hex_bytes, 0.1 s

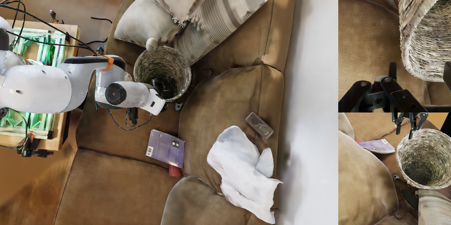R -13 944 217, 44 88 19, -16 -13 98, 55. Camera 1406, 0 99 15, 100 0 0

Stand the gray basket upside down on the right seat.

8008008008008008005FD
